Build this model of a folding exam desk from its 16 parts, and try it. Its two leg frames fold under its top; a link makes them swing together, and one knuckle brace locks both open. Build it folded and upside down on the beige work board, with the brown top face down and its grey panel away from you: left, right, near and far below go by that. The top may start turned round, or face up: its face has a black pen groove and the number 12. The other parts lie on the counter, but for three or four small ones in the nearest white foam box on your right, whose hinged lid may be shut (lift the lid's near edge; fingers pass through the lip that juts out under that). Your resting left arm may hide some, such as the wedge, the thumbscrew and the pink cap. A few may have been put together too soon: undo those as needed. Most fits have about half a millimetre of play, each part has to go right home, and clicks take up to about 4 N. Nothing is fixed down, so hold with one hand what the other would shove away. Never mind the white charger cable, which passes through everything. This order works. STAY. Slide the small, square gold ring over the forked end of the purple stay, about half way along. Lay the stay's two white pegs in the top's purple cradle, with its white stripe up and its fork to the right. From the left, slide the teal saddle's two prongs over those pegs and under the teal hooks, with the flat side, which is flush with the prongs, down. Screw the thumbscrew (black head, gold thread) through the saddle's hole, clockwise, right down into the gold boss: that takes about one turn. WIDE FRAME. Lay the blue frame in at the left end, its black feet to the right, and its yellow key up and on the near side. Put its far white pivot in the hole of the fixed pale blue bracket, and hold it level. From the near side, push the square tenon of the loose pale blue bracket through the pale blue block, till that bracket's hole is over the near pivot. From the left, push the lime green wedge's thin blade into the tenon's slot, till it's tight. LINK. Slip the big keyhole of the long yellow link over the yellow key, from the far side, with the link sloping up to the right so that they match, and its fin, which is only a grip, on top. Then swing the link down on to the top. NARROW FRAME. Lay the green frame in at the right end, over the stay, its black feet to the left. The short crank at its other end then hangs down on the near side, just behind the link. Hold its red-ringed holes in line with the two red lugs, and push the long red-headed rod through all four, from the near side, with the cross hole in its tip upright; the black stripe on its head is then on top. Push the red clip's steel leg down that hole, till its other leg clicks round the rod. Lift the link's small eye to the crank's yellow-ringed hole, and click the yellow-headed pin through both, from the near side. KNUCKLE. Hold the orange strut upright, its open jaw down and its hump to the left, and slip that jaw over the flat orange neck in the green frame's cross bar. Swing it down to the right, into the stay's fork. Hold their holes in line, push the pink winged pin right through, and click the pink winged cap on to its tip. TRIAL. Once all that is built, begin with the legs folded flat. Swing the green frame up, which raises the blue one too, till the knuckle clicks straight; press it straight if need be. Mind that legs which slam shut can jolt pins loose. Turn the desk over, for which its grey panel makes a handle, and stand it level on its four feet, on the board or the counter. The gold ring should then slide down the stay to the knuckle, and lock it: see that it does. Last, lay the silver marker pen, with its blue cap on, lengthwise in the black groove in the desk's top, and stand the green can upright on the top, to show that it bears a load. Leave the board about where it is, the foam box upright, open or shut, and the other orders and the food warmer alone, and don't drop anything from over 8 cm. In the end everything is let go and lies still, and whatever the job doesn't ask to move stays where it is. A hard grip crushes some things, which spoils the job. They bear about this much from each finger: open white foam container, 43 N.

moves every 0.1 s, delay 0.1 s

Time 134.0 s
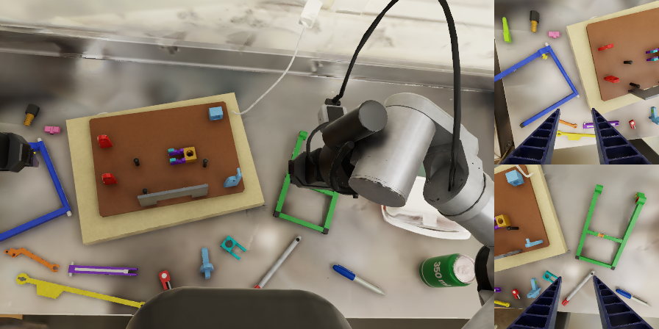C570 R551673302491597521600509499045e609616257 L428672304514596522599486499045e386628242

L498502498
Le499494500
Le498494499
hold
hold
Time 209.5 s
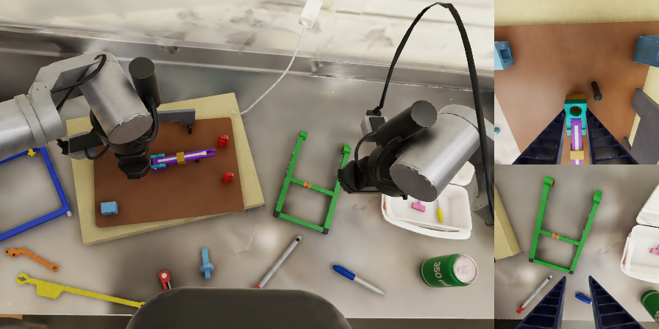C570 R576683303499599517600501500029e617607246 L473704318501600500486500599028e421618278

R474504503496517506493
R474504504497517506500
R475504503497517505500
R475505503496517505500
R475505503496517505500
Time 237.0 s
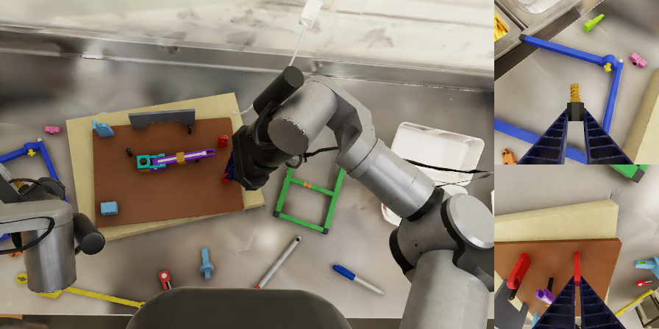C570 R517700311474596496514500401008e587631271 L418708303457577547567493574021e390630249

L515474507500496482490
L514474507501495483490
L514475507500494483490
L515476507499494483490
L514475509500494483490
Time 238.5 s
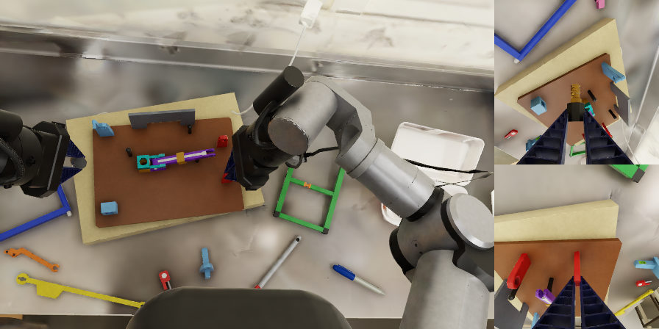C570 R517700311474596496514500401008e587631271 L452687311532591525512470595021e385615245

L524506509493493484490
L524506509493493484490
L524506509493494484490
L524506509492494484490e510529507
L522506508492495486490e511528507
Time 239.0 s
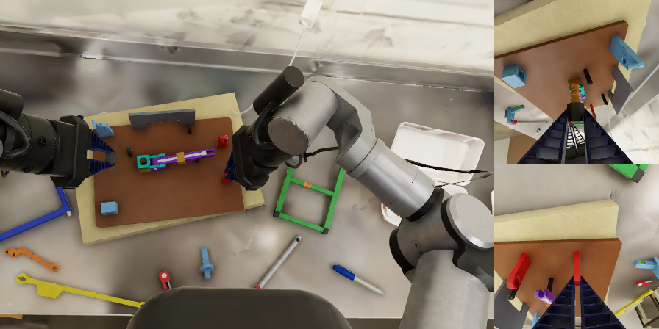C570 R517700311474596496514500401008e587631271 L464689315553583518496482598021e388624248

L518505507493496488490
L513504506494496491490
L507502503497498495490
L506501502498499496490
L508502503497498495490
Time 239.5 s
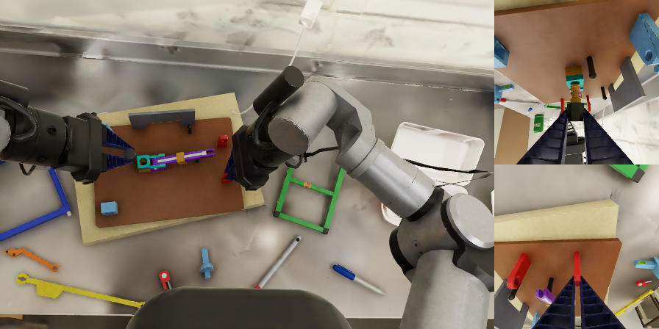C570 R517700311474596496514500401008e587631271 L471691317563576513489492599021e392633251

L508503502497498495490
L507502502497499496490
L507501503497499496490
L507501503497499496490
L506501502498499496490
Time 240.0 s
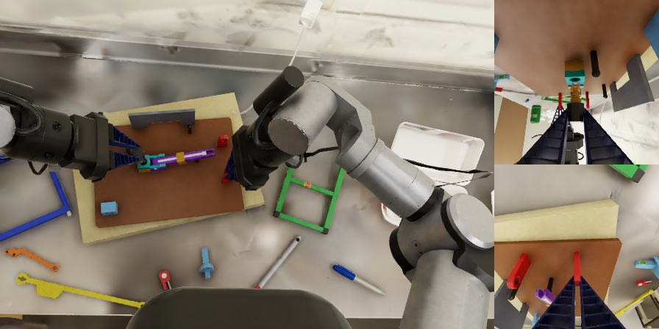C570 R517700311474596496514500401008e587631271 L475692318569571510486499599021e394636252

L503500501
hold
hold
hold
L500501500
L499502500500499501490
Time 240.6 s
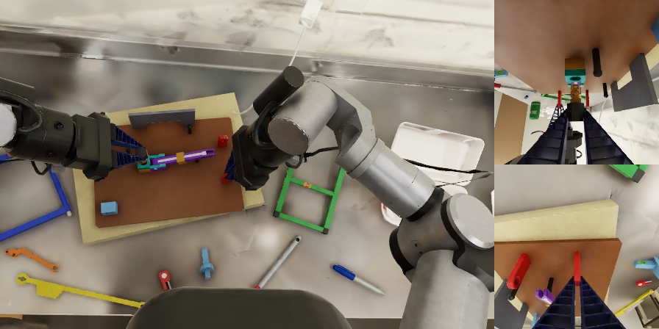C570 R517700311474596496514500401008e587631271 L475692318570571511485500599021e395637252

L500504500
L500506499
L500505499
L500503499
hold
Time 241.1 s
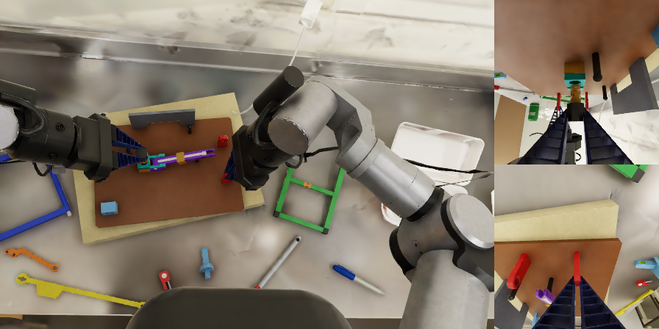C570 R517700311474596496514500401008e587631271 L475694318570571511485500599021e395638252

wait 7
L500501499
L500503499
L500503500
L500505500
L499507500
L500500500
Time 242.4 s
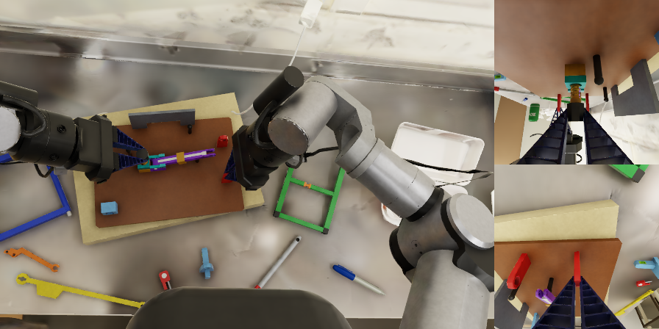C570 R517700311474596496514500401008e587631271 L476694318570570511485499599021e395638252

L500500500500500500490
L500500500
hold
hold
L499496500
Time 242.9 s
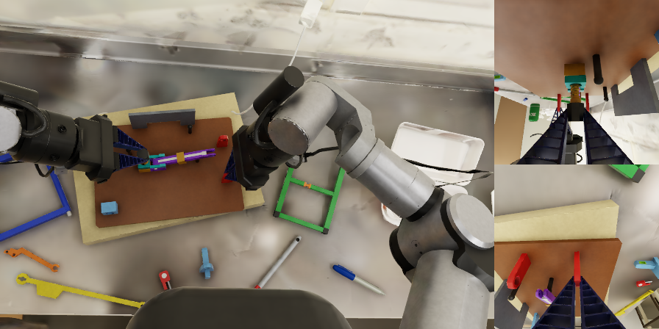C570 R517700311474596496514500401008e587631271 L476694318570571511485499599021e395638252

L499492500
L499491500
L500494501
L500498501
L498501501
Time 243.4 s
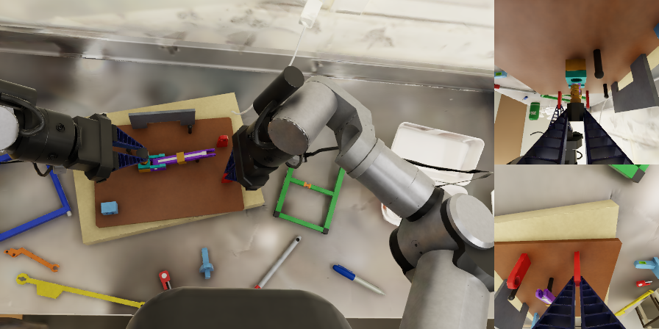C570 R517700311474596496514500401008e587631271 L476693318570571511485499599021e395638252

L497504500499500500490
L498504500
hold
hold
hold
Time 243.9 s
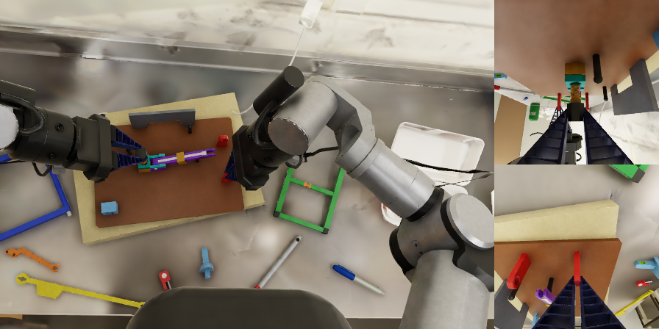C570 R517700311474596496514500401008e587631271 L475694318570571510485500599021e395638252

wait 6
L500501499
L500502499
L500504500
L501505500
L500507500
L499508500
L499508500
L500505500
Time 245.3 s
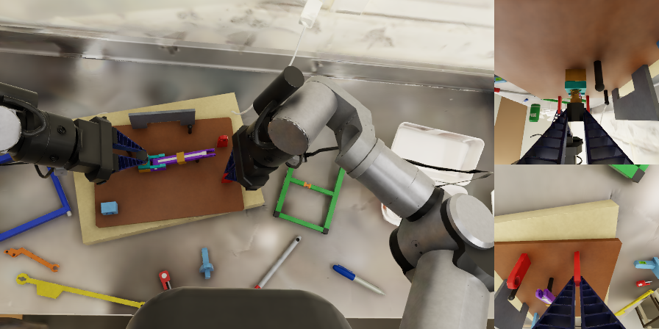C570 R517700311474596496514500401008e587631271 L475697318570571510485500599021e396639252

L500502500
hold
hold
L500501500499500500514
L500501500499500500514
L500500500500500500512
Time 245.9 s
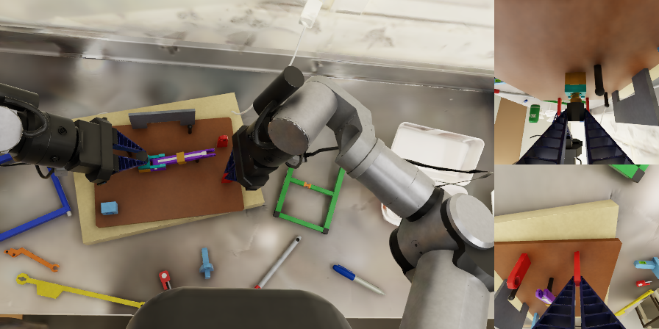C570 R517700311474596496514500401008e587631271 L475697318570571510485501599033e396639252

hold
hold
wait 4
L494487499498498503500
L489474498495496505500
L494465499494494508500
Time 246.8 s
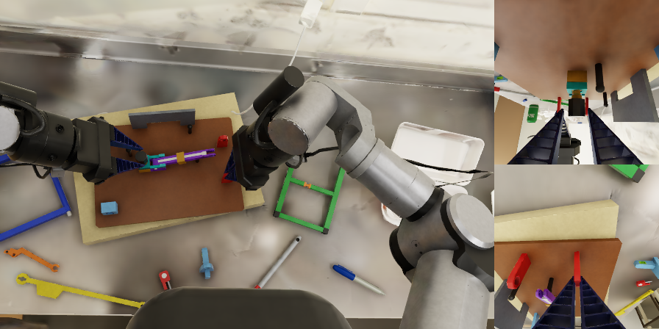C570 R517700311474596496514500401008e587631271 L473693317567574509482504598034e395635253

L499463500492492510500
L502462499492492510500
L501463500492492511500
L501464500492492511500
L501463500493491511500
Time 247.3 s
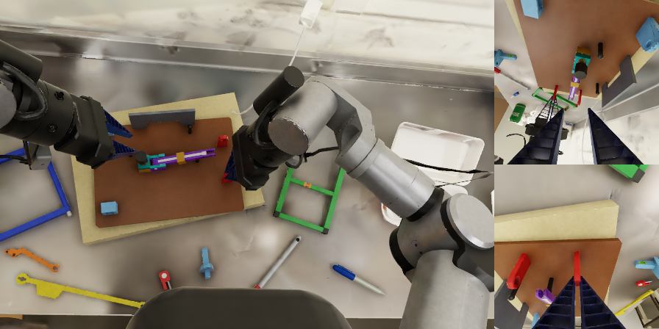C570 R517700311474596496514500401008e587631271 L472672317548588506460515591034e397620261

L504467501494490512500
L509470502494490512500
L510497501494490511500e523496521
L506522502495490511500e520507517
L503536498494490511500
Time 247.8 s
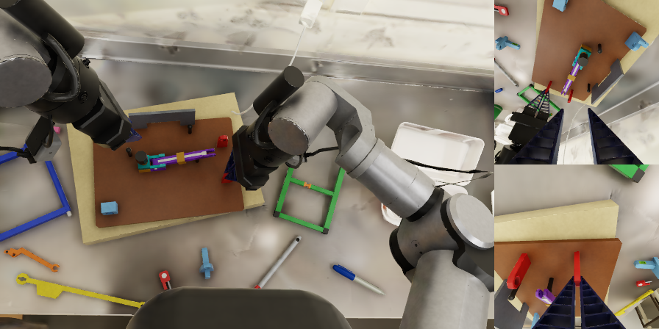C570 R517700311474596496514500401008e587631271 L474668318529596505441514580034e404614269

L501536499494489512500
L500522498496494507500
L501519499498495506500
L499522500498492507500
L501523498497494507500
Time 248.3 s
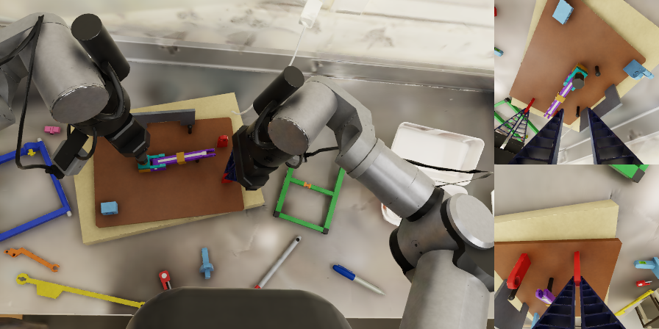C570 R517700311474596496514500401008e587631271 L474682318513599502428508569034e412617274

L500512500498497505500
L501510499499497504500
L501511500499496504500
L501512499499497504500
L500509500500497503500
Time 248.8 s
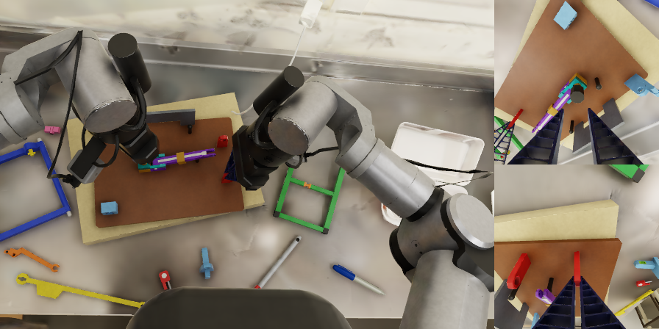C570 R517700311474596496514500401008e587631271 L474688318505600501422504563034e416619276

L500508499499498502500
L501508499499498502500
L501508499499498503500
L501508499499498503500
L501505500
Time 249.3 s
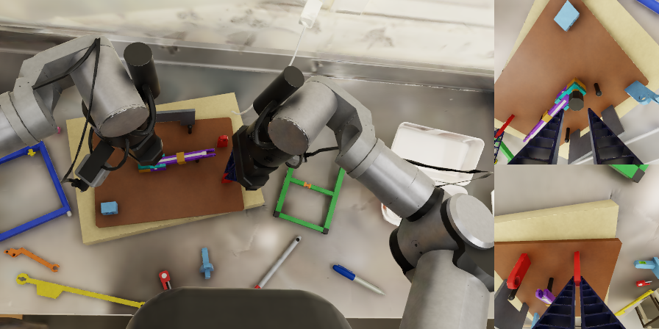C570 R517700311474596496514500401008e587631271 L474692318501600500419501559034e419620277

L500502500
Le500495501
Le500495501
hold
hold
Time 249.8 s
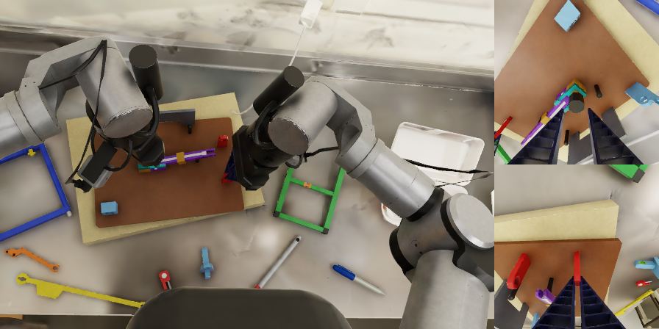C570 R517700311474596496514500401008e587631271 L474692318500600500419500559034e419620277

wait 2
L501504500
L501508500500501500500
L501509499500502500500
L500509499
L500508500500502500500
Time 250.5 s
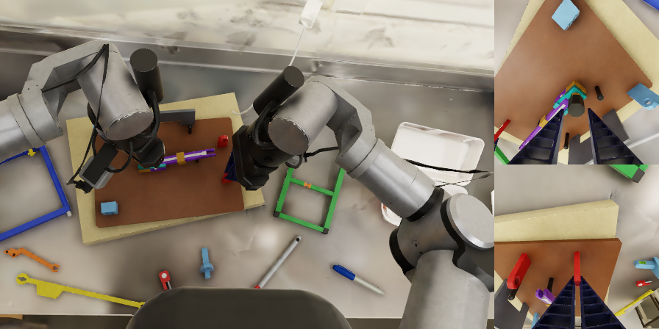C570 R517700311474596496514500401008e587631271 L474695318500600500420500560034e420621277

L500506500
L501504500
L501505499
L500504499
L500502499
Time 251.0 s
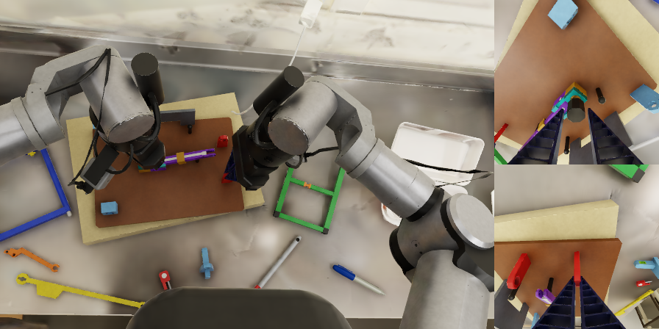C570 R517700311474596496514500401008e587631271 L474698318500600500421500561034e420622277

hold
hold
L500500500500500500465
L500500500500500500465
L500500500500500500478
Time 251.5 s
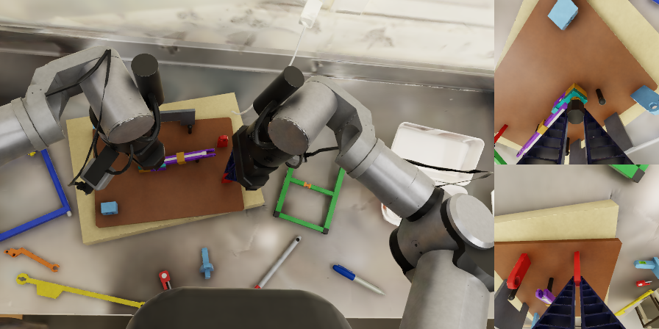C570 R517700311474596496514500401008e587631271 L474698318500600500421500561021e420622277

L500500500500500500479
L500500500500500500479
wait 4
L500500500500505500490
L500500500500510500490
L500501500500529500490
L500501500500546500490
L500501500500550500490
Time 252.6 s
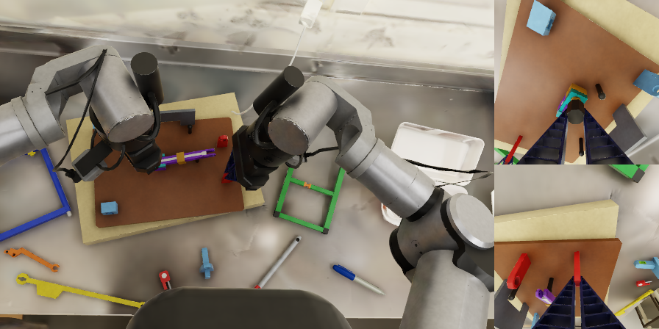C570 R517700311474596496514500401008e587631271 L474698318500600500454500589021e420622277

L499500500500550500490
L500500500500551500490e503505501
L500501500500551500490e505506501
L500503500500550499490
L500502501500550500490
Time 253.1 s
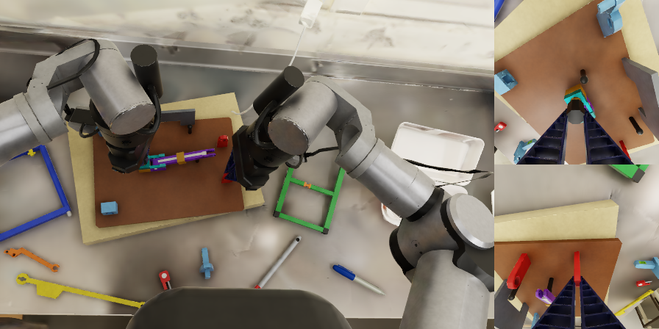C570 R517700311474596496514500401008e587631271 L474698318500600500557500582021e422622278

L500502500500550500490
L500501500500550500490
L500500501500550500490
L500499501500550500490
L500499501500551500490
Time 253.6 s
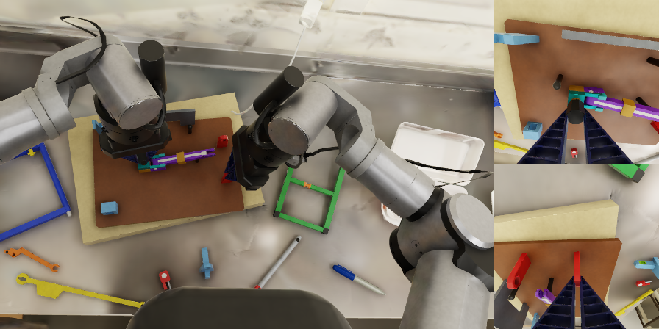C570 R517700311474596496514500401008e587631271 L474699318501600500600499509021e425621279

L500500501501551500490
L500501500501550500490
L500501501501550500490e502504500
L500500501500551500490e502504500
L501500500500551500490
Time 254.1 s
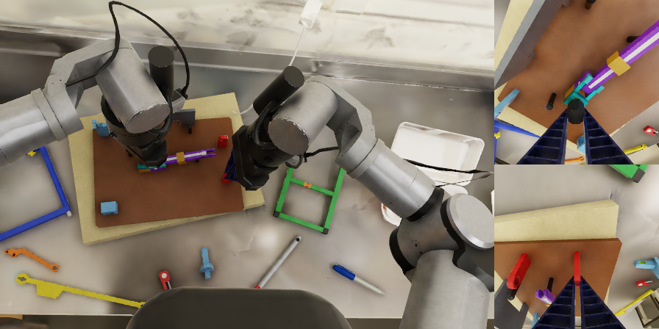C570 R517700311474596496514500401008e587631271 L474699318500600499563499422021e426621280

L501500500501551500490
L501500500501551500490
L501500500500551500490
L501500500500551500490
L501500500500528499490
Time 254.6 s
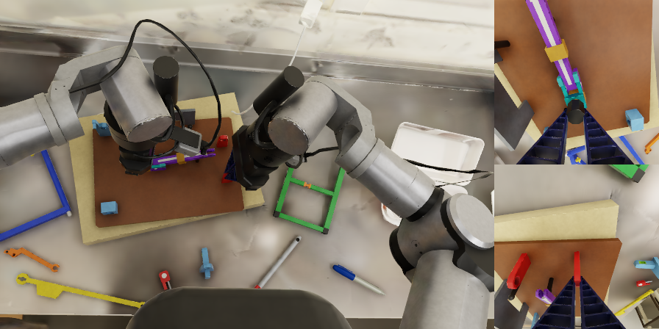C570 R517700311474596496514500401008e587631271 L474699318500600500468500405021e425620280

L501500500500506499490e499504499
hold
L501500500
L500500500
hold
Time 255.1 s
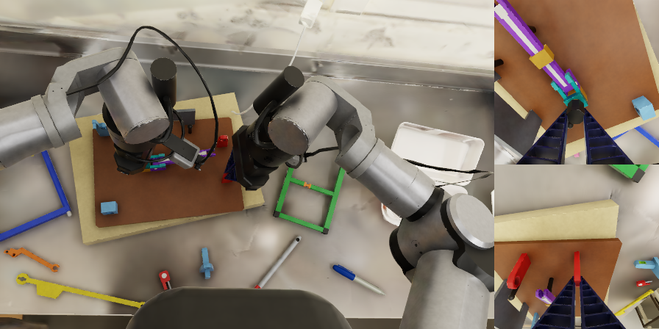C570 R517700311474596496514500401008e587631271 L474699318500600500465500406021e425621279

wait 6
L500500500500500500514
L501500500500500501515
L501500500500500501513
hold
L498500501500477500500
L499500501500455500500
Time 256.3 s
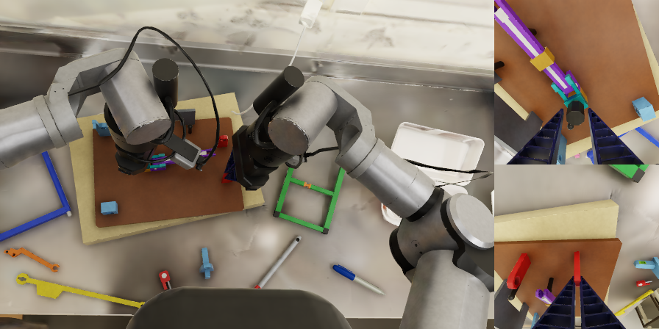C570 R517700311474596496514500401008e587631271 L474699318500600500479500402035e425621279

L501500500500449500500
L501500499500449500500
L500500500499449500500
L501500500499449500500
L501500500500449500500
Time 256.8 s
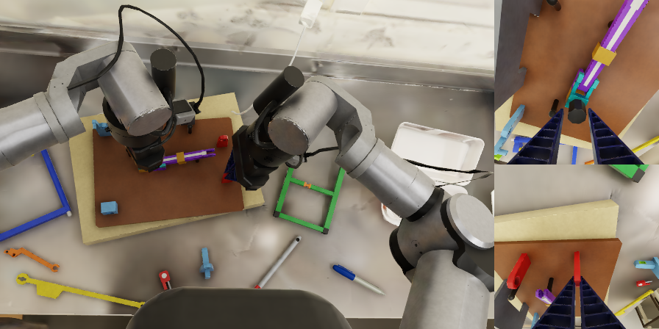C570 R517700311474596496514500401008e587631271 L474699318500600500570500428035e426623279

L501500500500449500500
L500500500499449500500
L501501499499449500500
L501501499500449500500
L501500499500450500500
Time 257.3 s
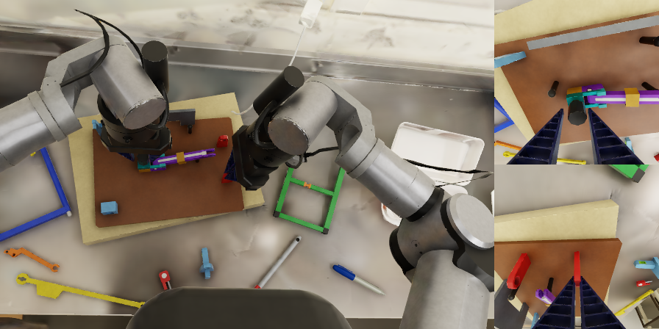C570 R517700311474596496514500401008e587631271 L474700318500600500598500518035e425625279

L500499500500450500500
L500500500500449500500
L500500499500449500500
L500500499500449500500
L500500500500450500500
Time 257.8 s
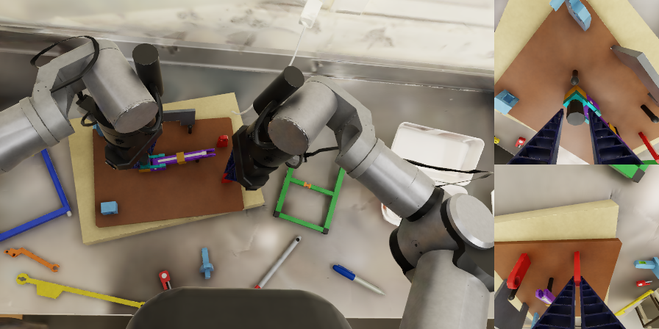C570 R517700311474596496514500401008e587631271 L474700318500600500540500592035e423628277

L500500500500450499500
L500499499500449499500
L500499499500449500500
L501500499500472500500
L502500499500495500500
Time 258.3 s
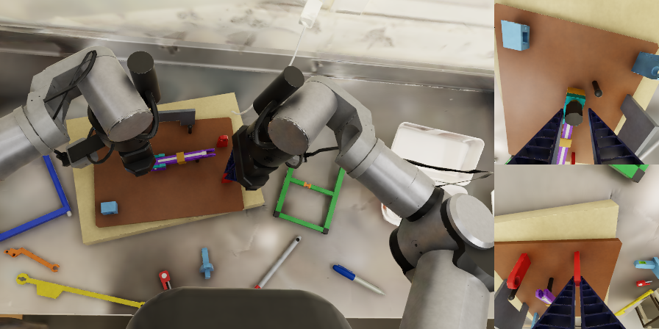C570 R517700311474596496514500401008e587631271 L474699318500600501458500591035e421630276

hold
hold
L501500500500500500464
L501500500500500500464
L501500500500500500478
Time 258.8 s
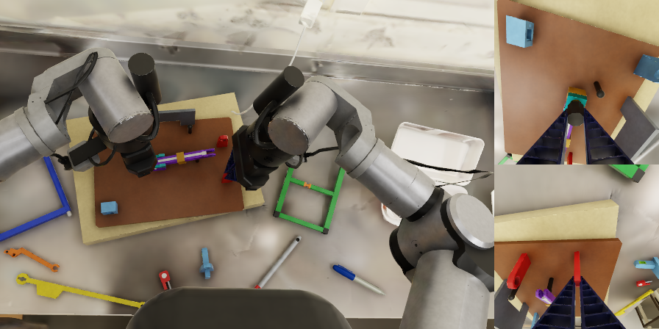C570 R517700311474596496514500401008e587631271 L474700318500600501459500591021e421630276

L501500500500500500479
L501500500500500500479
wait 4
L501500500499505500490
L501500500499510500490
L501500500500529500490
L501501500500547499490
L500501500500551499490
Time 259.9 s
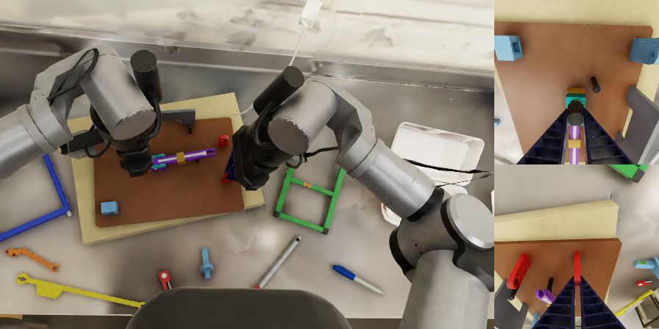C570 R517700311474597496514500401008e587631271 L474700318500600500511500599021e422629277

L500501500500550500490
L500500500500550500490
L500500500500551500490
L500502500500551500490
L500503500500550500490
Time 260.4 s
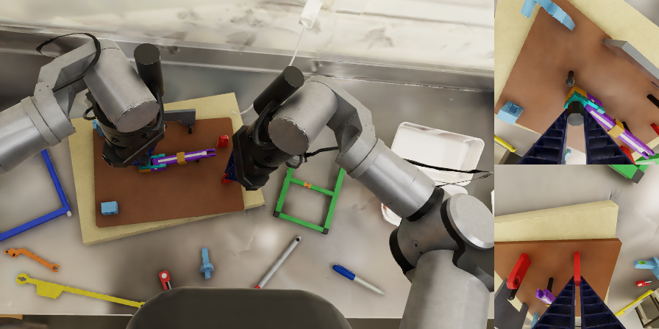C570 R517700311474597496514500401008e587631271 L474700318500600500588500547021e424626278

L500503500500551500490
L500502500500551500490
L500501500500551500490
L500500500500551500490
L500500500500551500490
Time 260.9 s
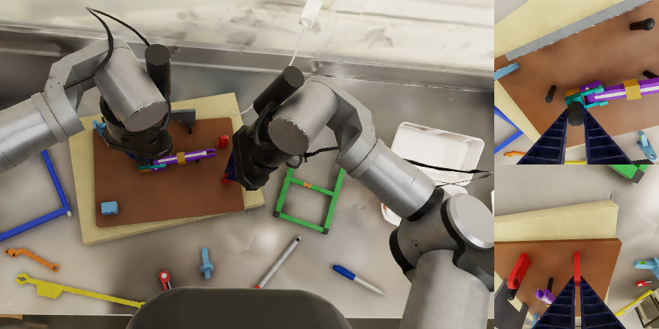C570 R517700311474597496514500401008e587631271 L474700318500600500588500453021e426624279

L500501500500551500490
L500503500501551500490
L500503500501551500490
L500502500500551500490
L500500500500551500490
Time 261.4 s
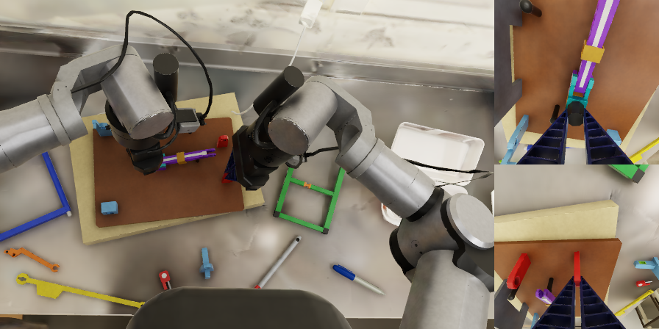C570 R517700311474597496514500401008e587631271 L475701318500600500519500402021e426623279

L499499500501551500490
L499499500501551500490
L500500500500500500490
L500500500500500500490
L499500501500514500490
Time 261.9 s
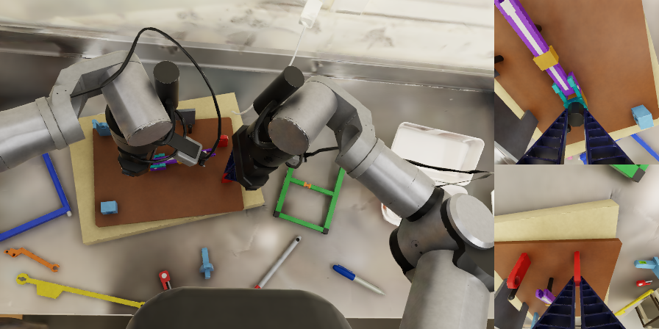C570 R517700311474596496514500401008e587631271 L475701318500600500465500407022e425622279

L499500500500506500490
hold
L497500500500500500514
L496500499500500501514
L496500499500500501512
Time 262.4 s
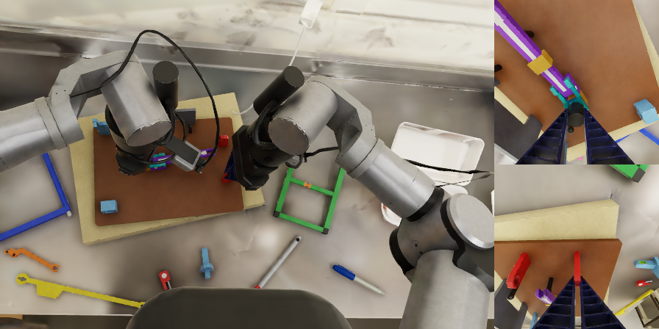C570 R517700311474596496514500401008e587631271 L475701318501600500462500407033e425622279

L497500499
L497500500500478500500
L497500500500455500500
L498500500499449500500
L498501500499449500500
